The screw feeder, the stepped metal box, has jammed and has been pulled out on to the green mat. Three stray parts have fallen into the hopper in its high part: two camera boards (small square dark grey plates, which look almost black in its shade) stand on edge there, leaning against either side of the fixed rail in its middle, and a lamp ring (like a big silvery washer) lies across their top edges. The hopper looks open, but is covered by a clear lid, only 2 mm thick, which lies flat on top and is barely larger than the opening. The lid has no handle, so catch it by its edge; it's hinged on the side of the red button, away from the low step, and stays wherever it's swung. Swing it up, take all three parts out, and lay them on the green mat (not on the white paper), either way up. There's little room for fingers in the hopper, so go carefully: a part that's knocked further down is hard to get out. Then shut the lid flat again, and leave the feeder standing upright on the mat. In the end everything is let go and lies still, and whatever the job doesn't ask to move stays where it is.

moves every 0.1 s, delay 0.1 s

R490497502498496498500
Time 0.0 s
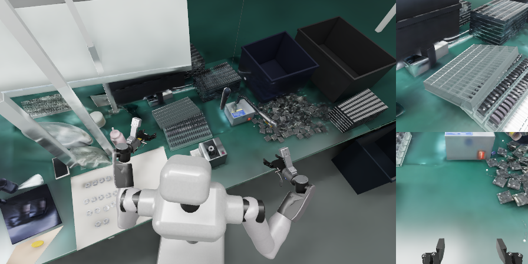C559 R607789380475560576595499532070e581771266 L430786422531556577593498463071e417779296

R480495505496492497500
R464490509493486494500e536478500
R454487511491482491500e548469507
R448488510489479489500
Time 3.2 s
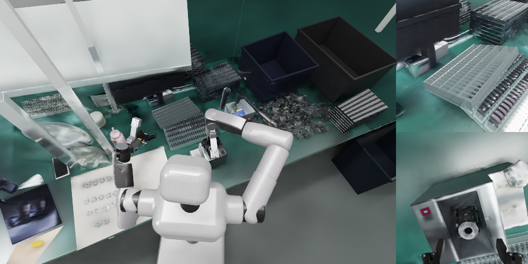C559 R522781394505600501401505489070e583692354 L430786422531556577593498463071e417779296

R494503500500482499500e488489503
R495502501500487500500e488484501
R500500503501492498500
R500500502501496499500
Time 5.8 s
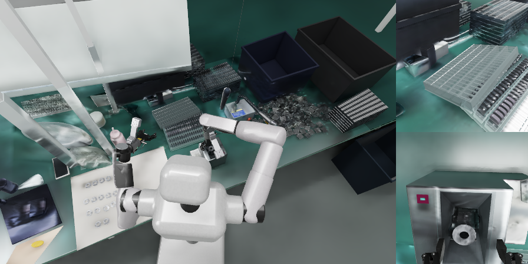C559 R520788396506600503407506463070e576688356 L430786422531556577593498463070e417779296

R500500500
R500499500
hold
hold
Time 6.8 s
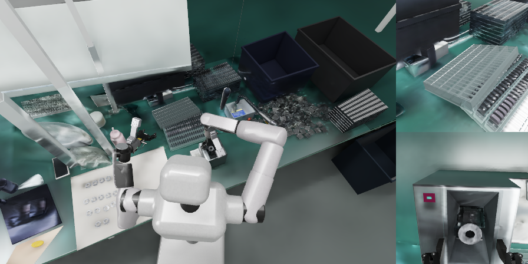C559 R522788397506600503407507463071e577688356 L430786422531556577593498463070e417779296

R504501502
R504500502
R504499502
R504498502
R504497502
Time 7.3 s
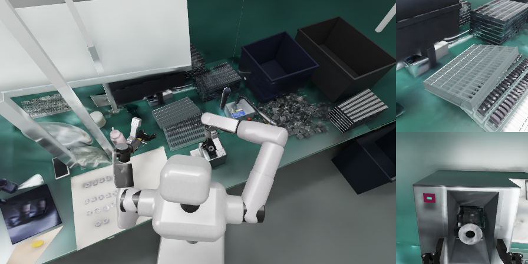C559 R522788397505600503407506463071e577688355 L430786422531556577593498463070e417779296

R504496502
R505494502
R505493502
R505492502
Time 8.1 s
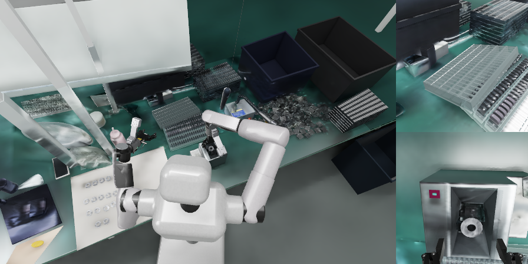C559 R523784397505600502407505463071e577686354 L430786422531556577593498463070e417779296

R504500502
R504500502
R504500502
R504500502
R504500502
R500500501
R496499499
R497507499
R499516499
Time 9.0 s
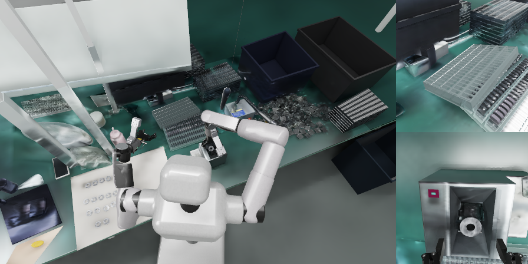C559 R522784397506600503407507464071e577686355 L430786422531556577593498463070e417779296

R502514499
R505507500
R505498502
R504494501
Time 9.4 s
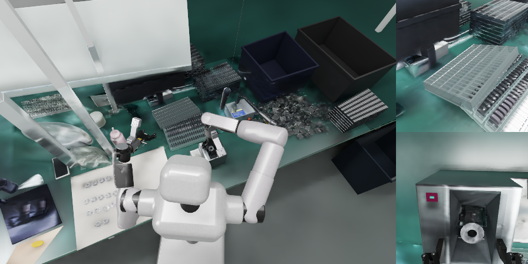C559 R523787397506600503407506463071e577688355 L430786422531556577593498463070e417779296

R505489502501500500500
R505487502503500500500
R507485503504500500500
R507485503504499501500
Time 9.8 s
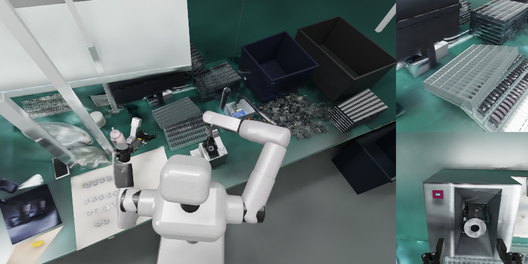C559 R524783398505600505407507464071e579686353 L430786422531556577593498463070e417779296

R509483504506500502500
R511482504507500503500
R514483505507500503500
R516484506507500503500
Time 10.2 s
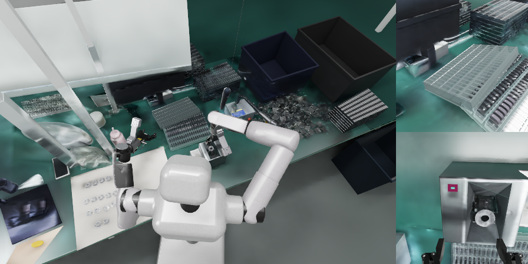C559 R528777400503599513407508464071e586684348 L430786422531556577593498463070e417779296

R519488507506500503500
R521491508504500503500
R522495508503500502500
R521497508503501502500
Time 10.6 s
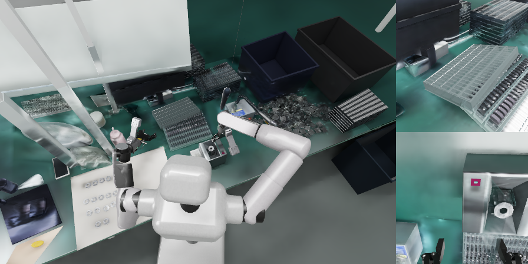C559 R537772403500598521407508464071e595684342 L430786422531556577593498463070e417779296

R516501505
R512503504
R507502503
R505501502
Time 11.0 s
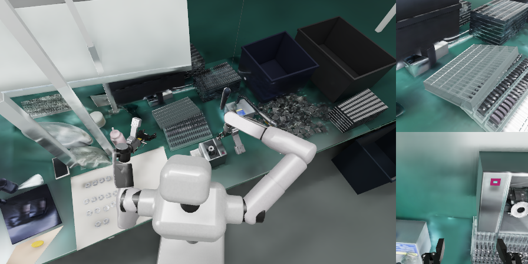C559 R543772405499597523407507465071e599687339 L430786422531556577593498463070e417779296

R499492500
R495482498
R489480496498512501500
R484484494496523502500
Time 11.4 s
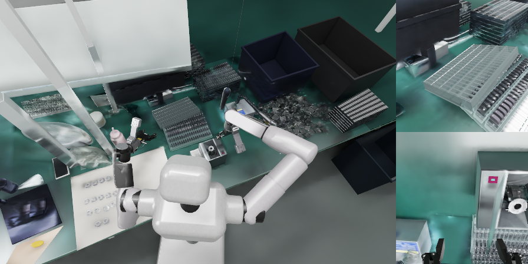C559 R542768404498598521405505469071e598684339 L430786422531556577593498463070e417779296

R484492495496527501500
R485499494496529501500
R485503493495530502500
R484503493495530502500
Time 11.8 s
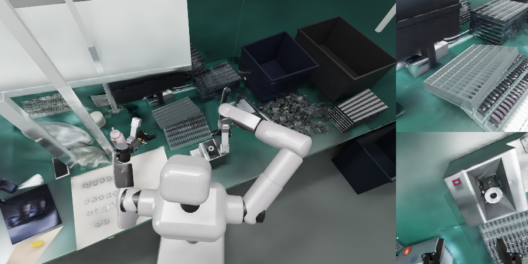C559 R535766401502599514401500510071e590676342 L430786422531556577593498463070e417779296

R484503493495530502500e481490507
R483504492495530503500e482491506
R486506494496530502500
R487509494496530502500
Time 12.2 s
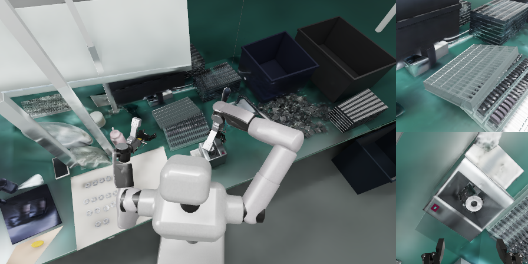C559 R527768397501600505416498554071e583674345 L430786422531556577593498463070e417779296

R493520496497529501500
R498528499498528501500
R503531499498524501500
R505529500499520500500
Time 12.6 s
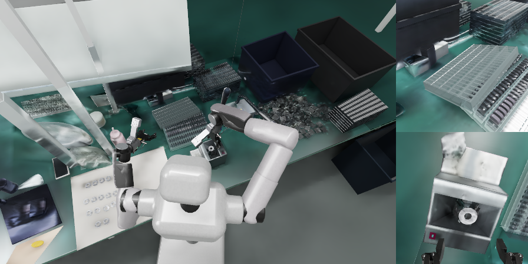C559 R525776396500600501446499584071e580676348 L430786422531556577593498463070e417779296

R504522500500514500500
R503516500500508500500
R501508499499504500500e504510503
R500503499e504507502
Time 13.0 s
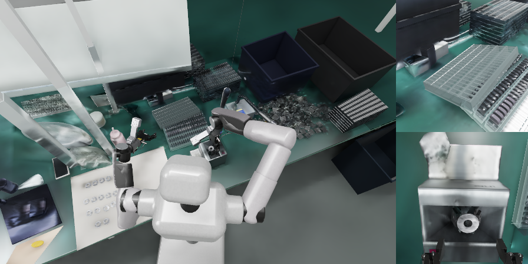C559 R526783396501600501462499593071e581680350 L430786422531556577593498463070e417779296

hold
hold
hold
hold
R495507497500500500474
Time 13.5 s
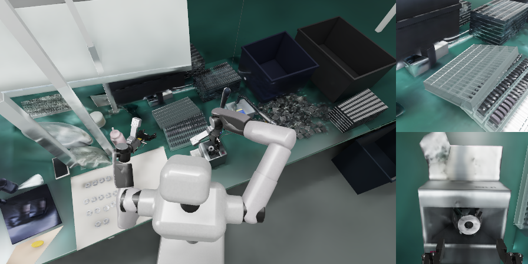C559 R526784396500600500463500593071e581682351 L430786422531556577593498463070e417779296

R490513495500501500474
R491516494499500500483
R495515496
R499512498
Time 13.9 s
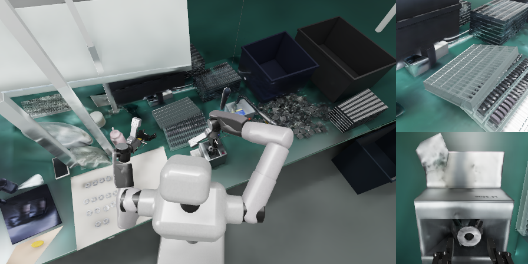C559 R523788395501600500464500593045e580684352 L430786422531556577593498463070e417779296

R500509499e504511502
R500505500e504508501
R498502498
hold
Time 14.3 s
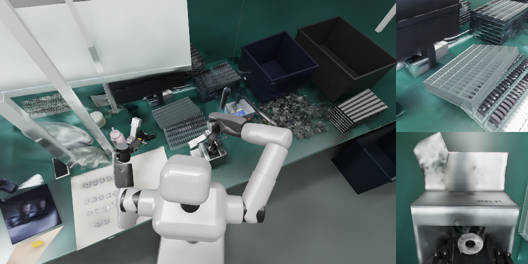C559 R524791395501600500464500593045e581687353 L430786422531556577593498463070e417779296

hold
R499500499500500500484
R499500499500500500484
R499500500500500500490
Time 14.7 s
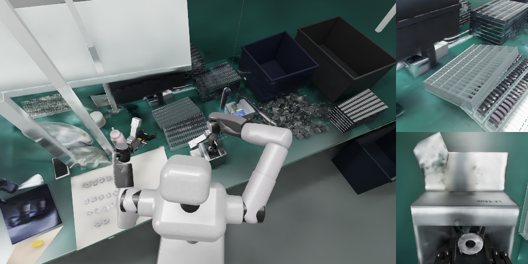C559 R524791395501600500464500593036e581687353 L430786422531556577593498463070e417779296

hold
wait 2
R500494500500500500506
R500489500
R500482500
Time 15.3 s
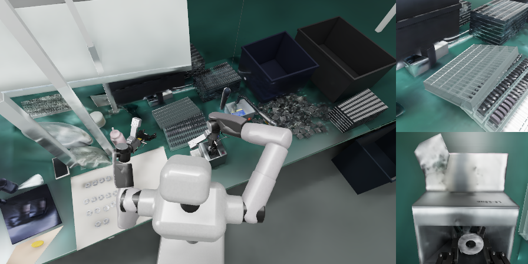C559 R523790395501600500464500593033e581687353 L430786422531556577593498463070e417779296

R501480500
R501483501
R500487501
R500493500
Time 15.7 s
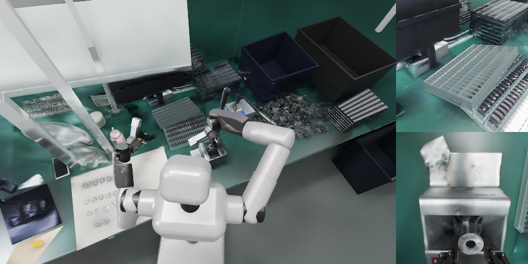C559 R523784395501600500464500593033e581684351 L430786422531556577593498463070e417779296

R500497500
hold
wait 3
R504500491
R508500482499499500500
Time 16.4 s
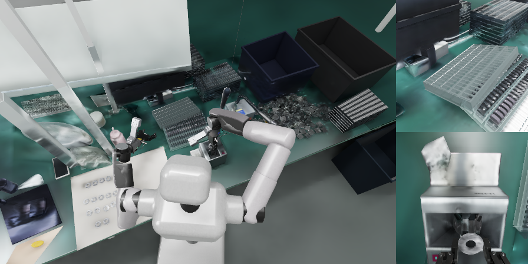C559 R523782394501600500464500593033e582683350 L430786422531556577593498463070e417779296

R515500468497499499500
R520499459496499498500
R523499453496499498500
R524499451496499498500
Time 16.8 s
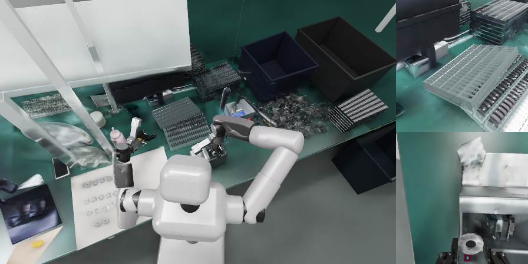C559 R530782380502600495462505593033e589681345 L430786422531556577593498463070e417779296

R524509455497498499500
R524519459e531517480
R520535474502498501500e529531487
R513548486504496503500
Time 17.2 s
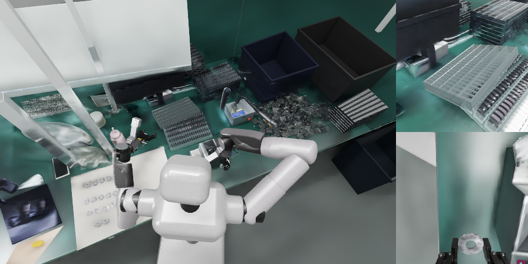C559 R539788364504600495460507591033e600684337 L430786422531556577593498463070e417779296

R510555492503497503500
R508555493502498502500e511542502
R506550495e508543504
R501546493
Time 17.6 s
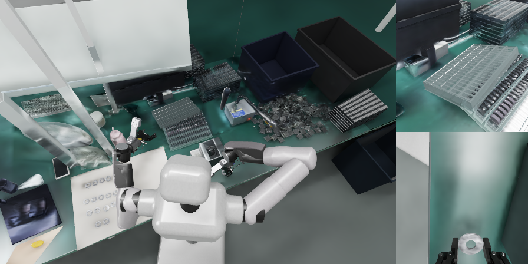C559 R543808363501600502455499589033e605698337 L430786422531556577593498463070e417779296

R501536497
R501527498
R501518499e502520499
R501513499e504519496
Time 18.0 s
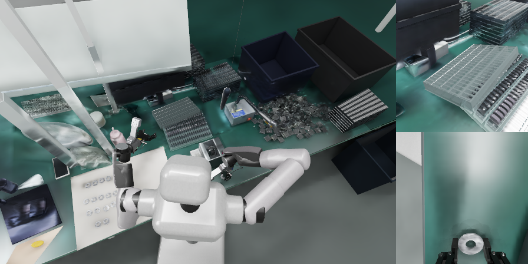C559 R543821362501600501455500589033e604707340 L430786422531556577593498463070e417779296

R500508498
R501504499
R501501501
R501501501
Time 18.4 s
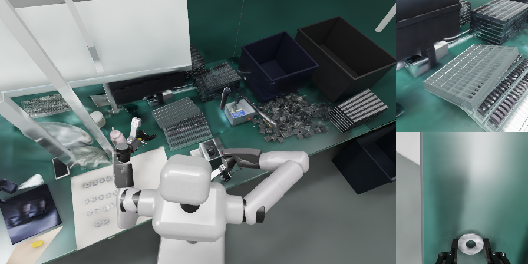C559 R543823361500600500456500590033e605711339 L430786422531556577593498463070e417779296

R501501501
R501501501
R501501501
R501501501
R501501501501500500514
R501501501501500500509
R502492500500500500505
R503483498498501499500
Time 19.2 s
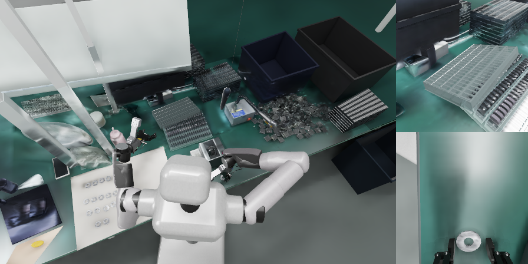C559 R543822362500600501455499590041e606711338 L430786422531556577593498463070e417779296

R500467500
R499456502499501499500e509486488
R498449503499501499500e509484487
R497447505499501500500
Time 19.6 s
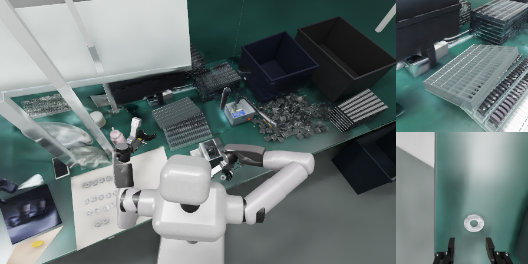C559 R544809360502600496457504590041e608706335 L430786422531556577593498463070e417779296

R498446505499501500500
R498446506500501499500
R485455514499503499500
R473464523497506498500
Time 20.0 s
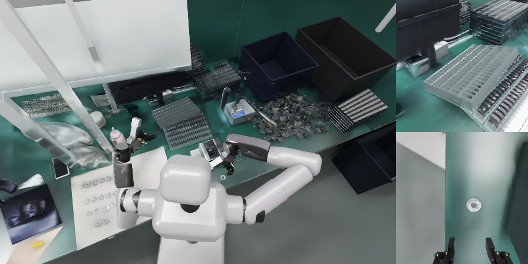C559 R542788361503600492460509591041e608697333 L430786422531556577593498463070e417779296

R474482537500504499500e468478530
R477496547505501501500e471484525
R485503548506500501500
R485506545505500502500
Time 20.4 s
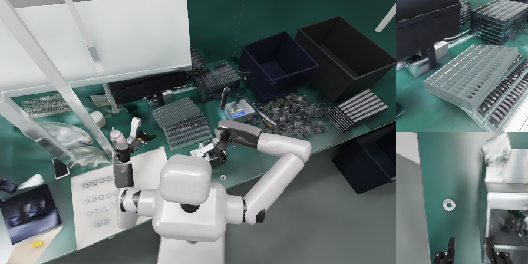C559 R533782376503600494464507593041e598691343 L430786422531556577593498463070e417779296

R487506537504500502500
R489505530503500501500e482496512
R492503521e485492508
R496501515502500500500
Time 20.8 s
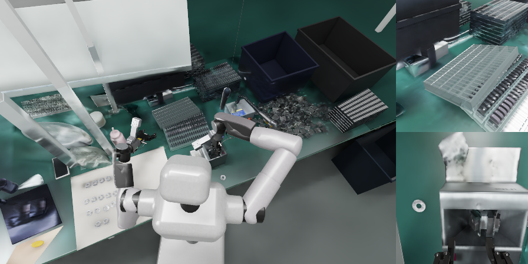C559 R528784390500600499464501593041e591692349 L430786422531556577593498463070e417779296

R498500508
R499501502
hold
hold
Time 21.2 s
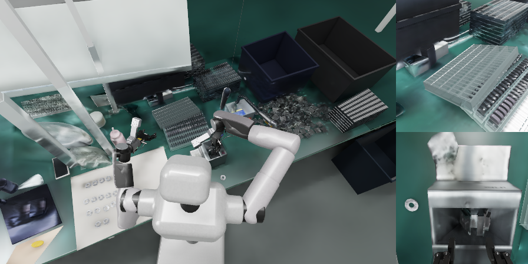C559 R527784393500600500464500593041e589691350 L430786422531556577593498463070e417779296

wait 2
R496505499500500500469
R491511497500500500469
R491515495500499500480
R493517496
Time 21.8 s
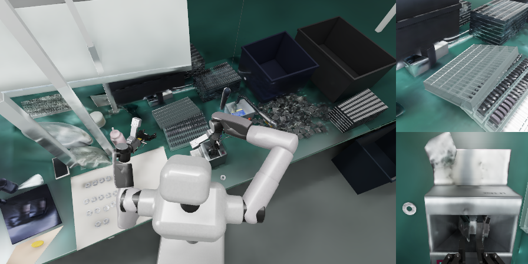C559 R525787393500600501464499593013e588692351 L430786422531556577593498463070e417779296

R497514497
R500510498e495498503
R501507500e495496502
R501504501
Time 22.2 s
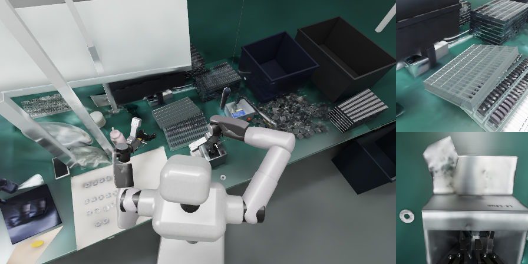C559 R524792392500600500463500593011e586694352 L430786422531556577593498463070e417779296

R501504501
R501503501
R501503501
R501503501
R501503501
R501503501
R501503501
R501503501
R501503501500500500490
R501503501500500500490
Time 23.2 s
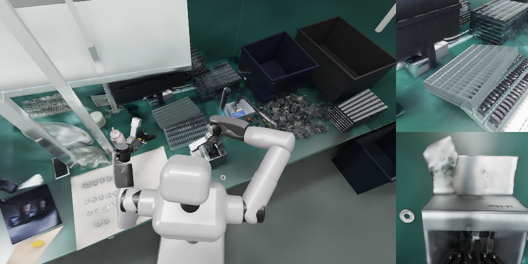C559 R524792392500600500463500593008e586693353 L430786422531556577593498463070e417779296

R501503502
R501502501
R501502500
R501502500
R502497500
R502491499
R501481499
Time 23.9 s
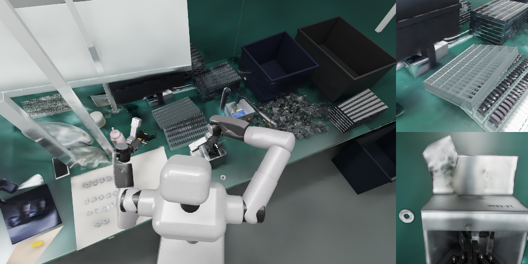C559 R524792392500600500463500593002e586693352 L430786422531556577593498463070e417779296

R500474499
R500472500
R500474501
R499481501
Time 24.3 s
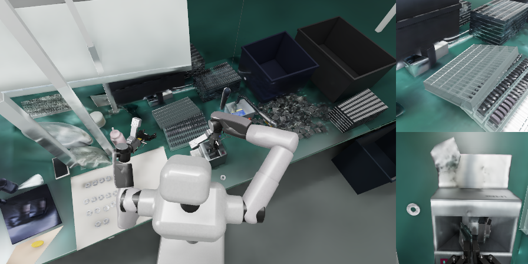C559 R524783391500600500463500593002e587688350 L430786422531556577593498463070e417779296

R499487500e496484496
R500493499e496488497
R502496501
R500499500
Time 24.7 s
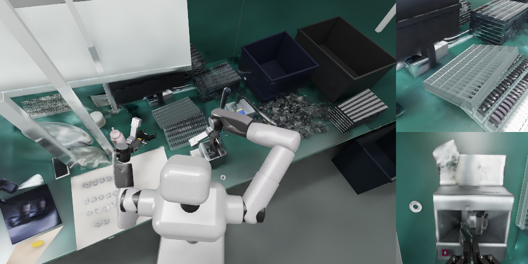C559 R524779391500600500463500593002e586684349 L430786422531556577593498463070e417779296

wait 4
R505500490498503499498
R510500480497506499499
R517500466494510499498
R522499457492513498498
